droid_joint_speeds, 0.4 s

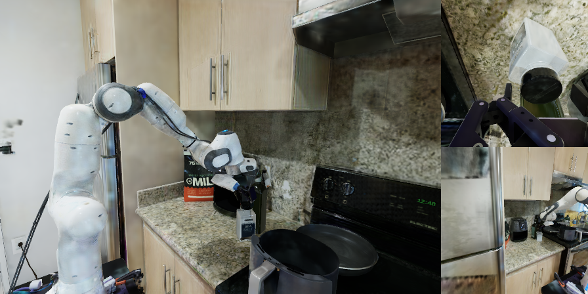R joints 11 6 -16 -126 8 153 -13, 629 -57 172, 34 0 -94, 0 100 0, 77. Camera -32 -728 569, 60 78 -15, 79 -61 1

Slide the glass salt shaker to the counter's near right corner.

[0.00, 0.07, 0.00, 0.02, 0.05, 0.05, -0.03, 0.12]
